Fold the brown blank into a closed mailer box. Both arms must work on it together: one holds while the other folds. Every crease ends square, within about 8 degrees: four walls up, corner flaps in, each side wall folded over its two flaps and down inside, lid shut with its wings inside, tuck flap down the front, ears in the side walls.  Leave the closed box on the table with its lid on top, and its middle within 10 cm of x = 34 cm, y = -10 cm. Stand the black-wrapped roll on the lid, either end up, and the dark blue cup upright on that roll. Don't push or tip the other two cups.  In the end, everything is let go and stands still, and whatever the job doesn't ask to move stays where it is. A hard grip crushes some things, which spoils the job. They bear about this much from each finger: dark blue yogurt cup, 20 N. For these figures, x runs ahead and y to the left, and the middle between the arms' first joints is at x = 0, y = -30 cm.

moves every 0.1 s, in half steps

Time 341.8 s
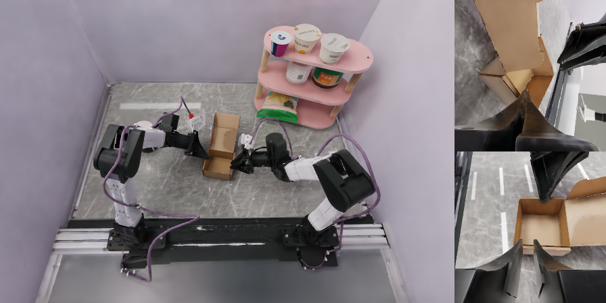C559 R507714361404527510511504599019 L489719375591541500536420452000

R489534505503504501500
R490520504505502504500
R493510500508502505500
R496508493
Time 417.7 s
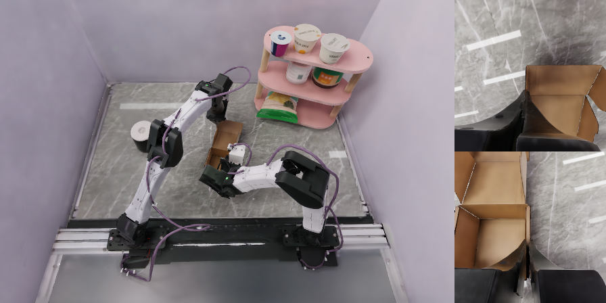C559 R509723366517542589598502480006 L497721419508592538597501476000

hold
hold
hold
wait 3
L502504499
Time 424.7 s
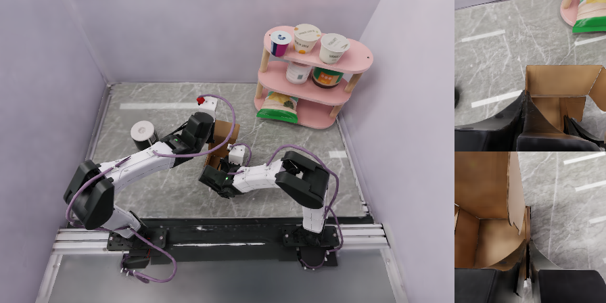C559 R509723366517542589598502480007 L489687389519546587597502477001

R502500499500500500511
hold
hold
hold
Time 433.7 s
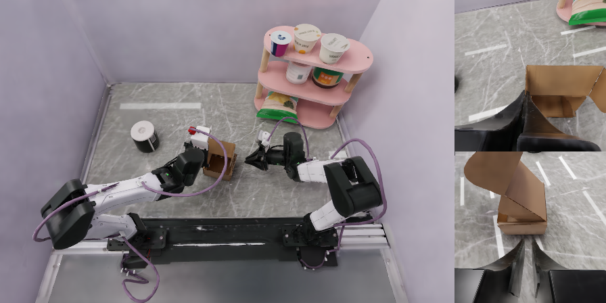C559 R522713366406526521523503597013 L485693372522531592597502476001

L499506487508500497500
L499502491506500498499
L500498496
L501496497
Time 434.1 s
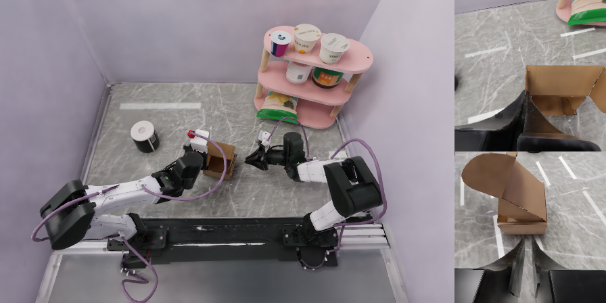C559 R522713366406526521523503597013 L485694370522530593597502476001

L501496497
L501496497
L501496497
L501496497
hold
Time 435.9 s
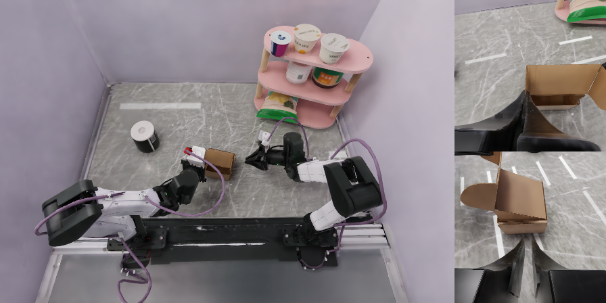C559 R522713366406526521523503597013 L483700364523521595597502476001

L498536489507500500500
L500522496506500498500
L501518497506498498499
L502516499506498498500
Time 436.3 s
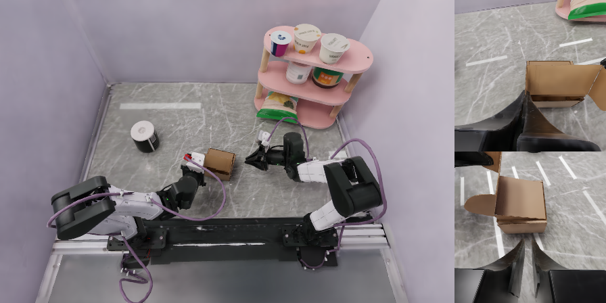C559 R522713366406526521523503597013 L482705362523518596597502477001

L503516498
L502520499
L502518499504500500500
L502518499
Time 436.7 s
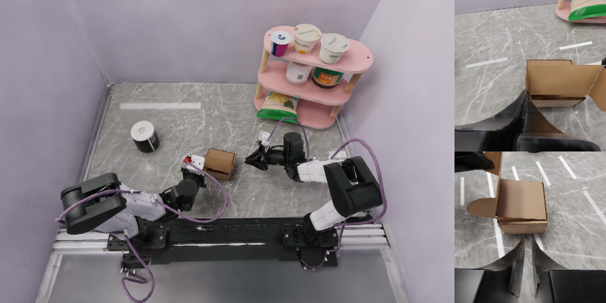C559 R522713366406526521523503597013 L482707361522516596597502477001

L501522497
L502518499
L502518499503502501500
L504516500
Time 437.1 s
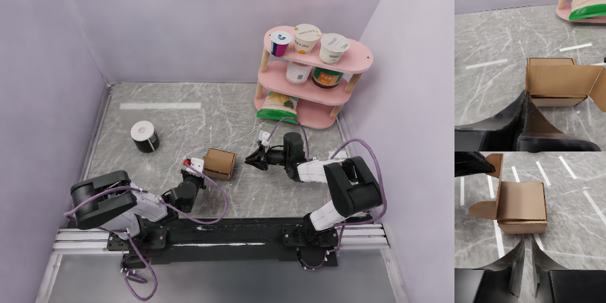C559 R522713366406526521523503597013 L482709361522514597597502478001

L504512500
L504508500
L504508500
L503510498
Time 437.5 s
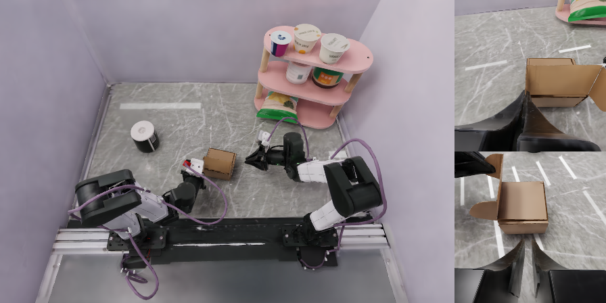C559 R522713366406526521523503597013 L482709361522513597597501477001

L503510498
L502508499
L502506499
L502506499
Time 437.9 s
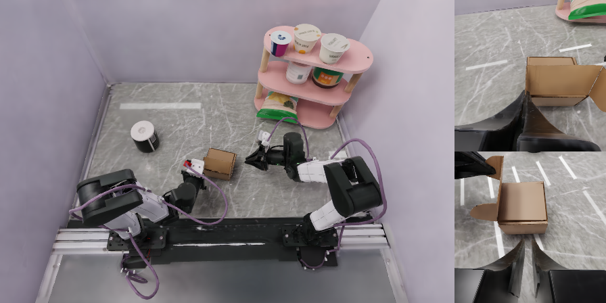C559 R522713366406526521523503597013 L482709361522513597597502477001

L502506499
L502504499
hold
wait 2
R484500515500498496494
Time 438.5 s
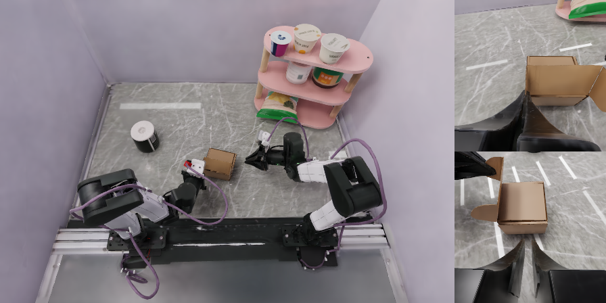C559 R522713366406526521523503597013 L482710361522513597597502477001

R468502532498496494495
R453502549498496489495
R443504560500494488500
R442512554500496488495
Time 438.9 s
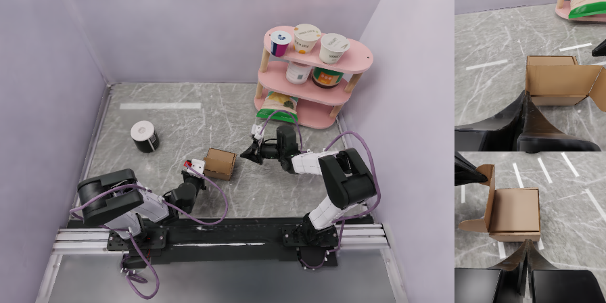C559 R516713372406529519521504598001 L482710361523514596597502477001

R447518543499498491500
R458520531499498491500
R464516525
R467510526
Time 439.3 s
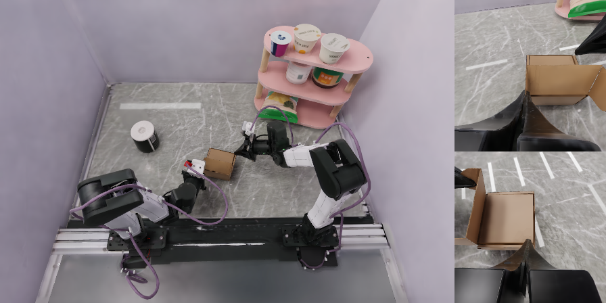C559 R511715376407533518520505598000 L482710361523514596597503476001

R467508523
R473508517
R480504513
R484502515
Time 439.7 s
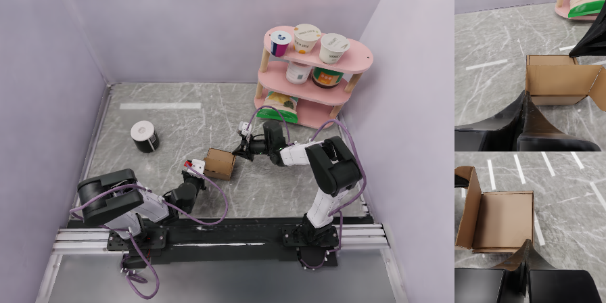C559 R509718377408534517520506598000 L482710361523514596597503476001

R484504515507500503500
R484508515507500503500
R484508512507500503500
R488510510
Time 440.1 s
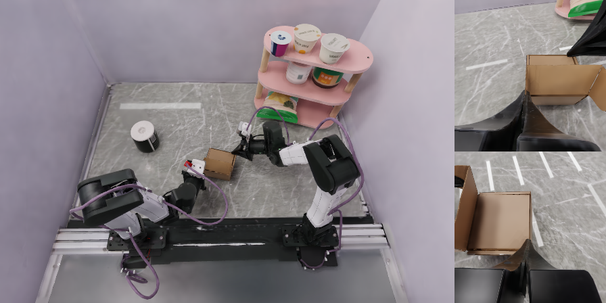C559 R509719378407533518520504598000 L482710361523514596597503476001

R487514506
R489516505
R489516502
R490516499
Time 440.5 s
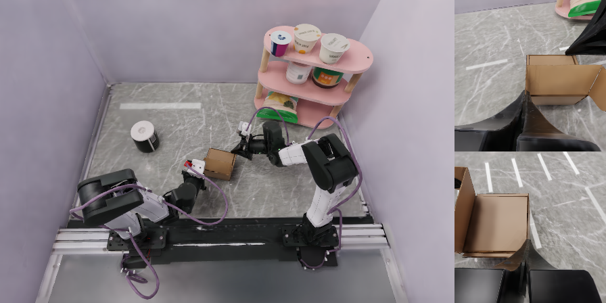C559 R508719379407532519520502598000 L482710361523514596597503476000

R492516498
R493516497
R493516497
R495516496495500496500
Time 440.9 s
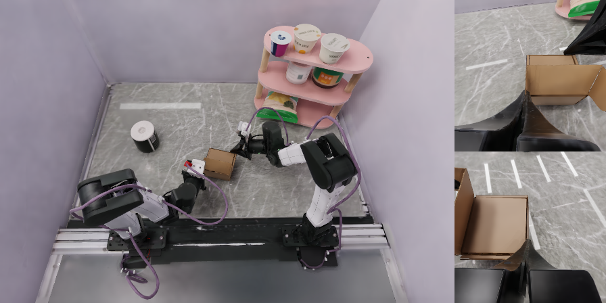C559 R508719380407531519520501598000 L482710361523514596597503476000

R498516494493500497500
R500516493492500495500
R500516493492500495500
R500516493492500495500
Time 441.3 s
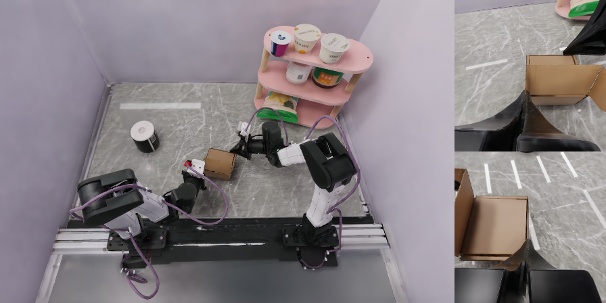C559 R507719380407530519520500598000 L482710361523514596597503477000

R500514493492500495500
R502514492493500497500
R503512493493500497500
R503512493
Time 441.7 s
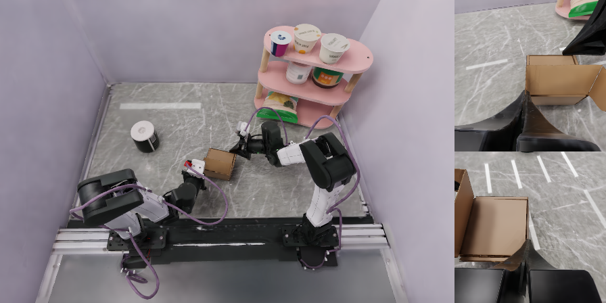C559 R507719380407531519520500598000 L482710361523514596597503477000

R503512493
R503510493
R503510493
R503510493
R503512493
R503510493
R503510493
R503510493
R503510493 L500498500500500500517
R502508496 L500498500500500500517
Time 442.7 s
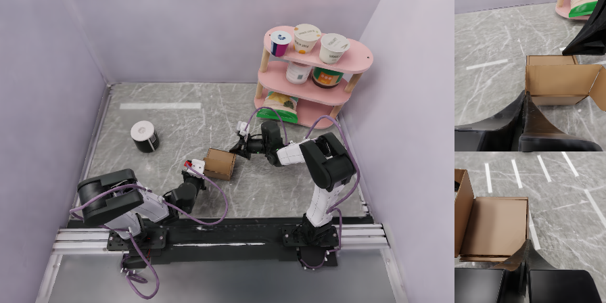C559 R507719380407531518519501598000 L482710361523514596597503477008

R502508496 L500498500500500500522
R503506498 L500500500500500500509
R503506498 L500502500498498501505
R503506498
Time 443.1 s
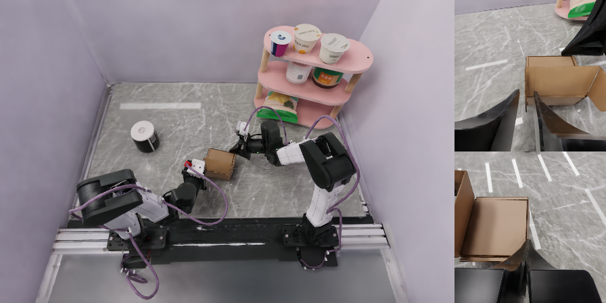C559 R507719380407531518519501598000 L482710361523514596597503476023

R503506498 L500500496
R503506498 L499496491
R503506498 L496490483
R503506498 L492490477
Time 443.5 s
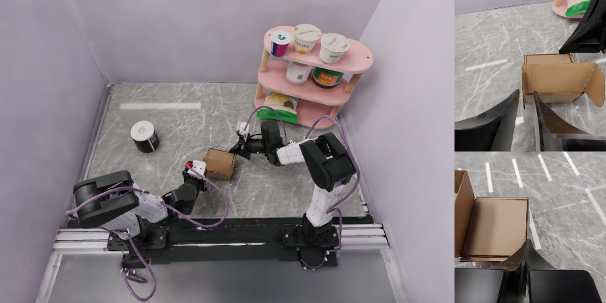C559 R507719380407531518519501598000 L483709359525514596597504475023

R503506498 L486492471
R503506498 L480496468
R503506498 L474500462498494501500
R503506498 L470500460497492502500
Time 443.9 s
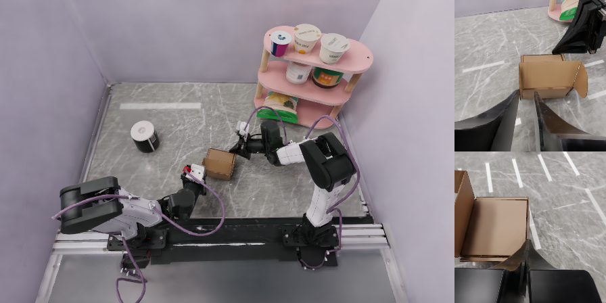C559 R507719380407531518519501598000 L483705354527512596596502473023

R503506498 L472504468498492504500
R503506498 L473508480496490505500
R503506498 L490510485491488508500
R503506498 L506508484488488510500
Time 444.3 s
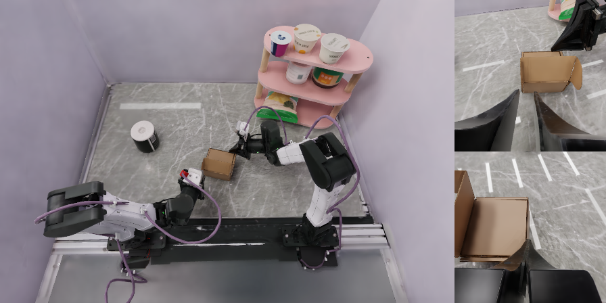C559 R507719380407531518519501598000 L482704349526514596596502474023

R503506498 L516500485487490509500
R503506498 L521492489489488505500
R503506498 L513496491490488506500
R503506498 L509500492490488506500
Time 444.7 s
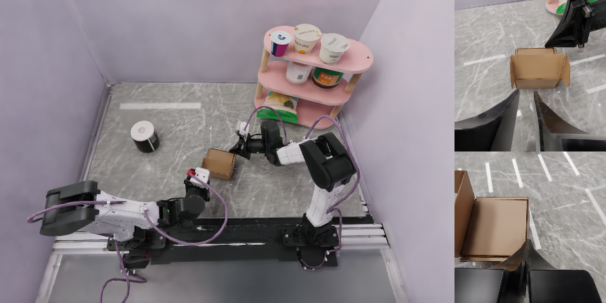C559 R507719380407531518519501598000 L487703347524520595597502475023

R503506498 L510498494492488505500
R503506498 L507498496493488504500
R503506498 L507500496493490504500
R503506498 L507500496494490506500
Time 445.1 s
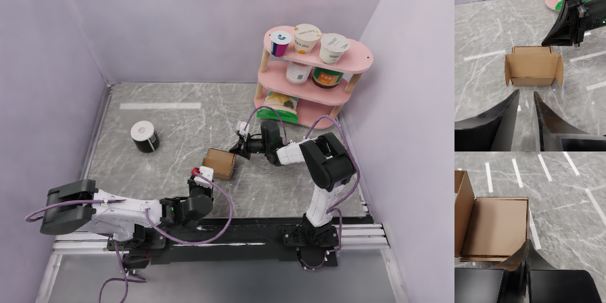C559 R507719380407531518519501598000 L489702346523524594597502476023

R503506498 L507500496496490505500
R503506498 L503500498498490504500
R503506498 L498502501499492503500
R503506498 L495500503501492502500
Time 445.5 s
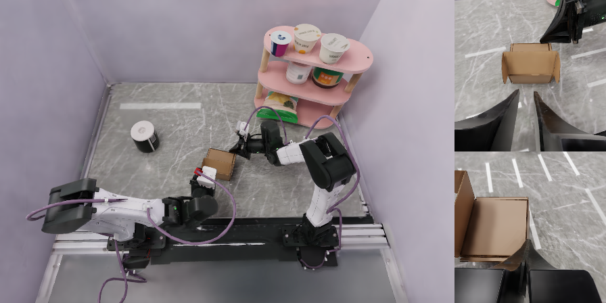C559 R507719380407531518519501598000 L490702345522526594597503476023

R503506498 L496498505501492502500
R503506498 L499496506503492501500
R503506498 L499496506503492501500
R503506498 L499494506502494499500
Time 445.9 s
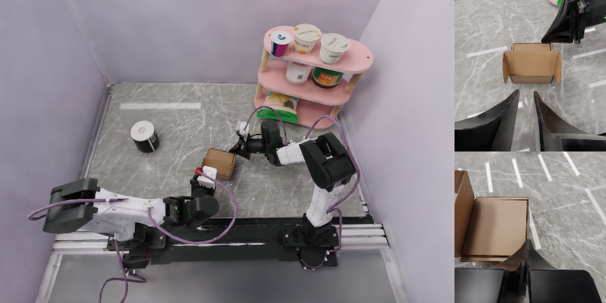C559 R507719380407531518519501598000 L490702345520526594597504478023

R503506498 L498496504
R503506498 L498498501
R503506498 L498498501
R503506498
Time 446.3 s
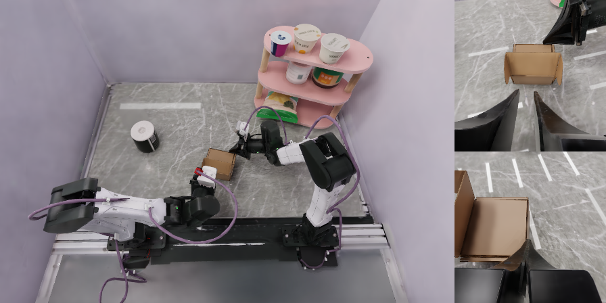C559 R507719380407531518519501598000 L490702346519526595598504480023

R503506498
R503506498
R503506498
R503506498
R503506498 L487506513503500498500
R503506498 L474512522506502498500
R503506498 L474514522505502497500
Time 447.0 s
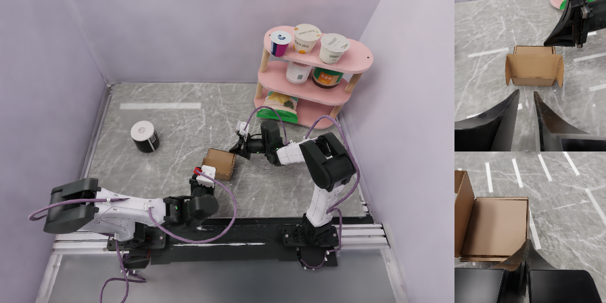C559 R507719380407531518519501598000 L488702347518524595598504481023

R503506498 L469518522504504500500
R503506498 L480512517504508495500
R503506498 L480514517504510495500
R503506498 L481514515503510498500
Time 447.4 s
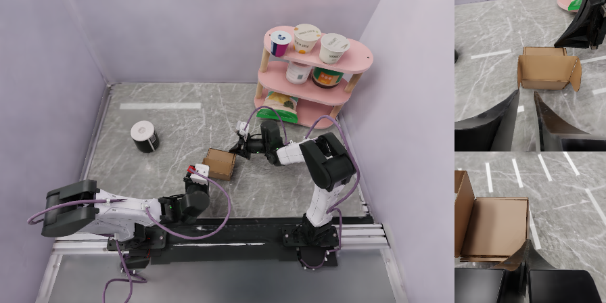C559 R507719380407531518519501598000 L484704350517522596598504482023

R503506498 L488510510502510496506
R503506498 L491506508502510496506
R503506498 L490510506502510496505
R503506498 L488512508503510498500
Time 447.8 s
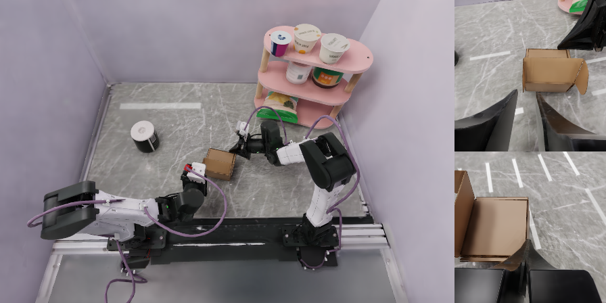C559 R507719380407531518519502598000 L482705352518521596598503481029

R503506498 L487514509503510498500
R503506498 L492510505503510498500
R503506498 L497508502502510499500
R503506498 L501506497502510499500
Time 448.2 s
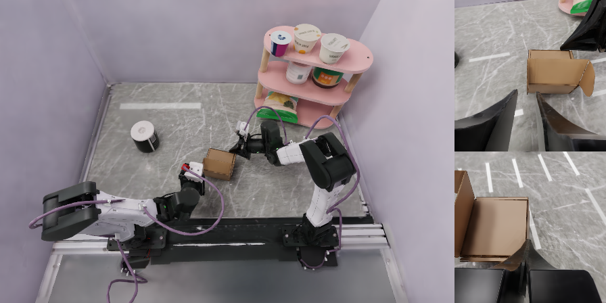C559 R507719380407531518519502598000 L481705353519520596598502480029

R503506498 L501508497500508500500
R503506498 L498508497500506500500
R503506498 L498510497498506501500
R503506498 L498510497
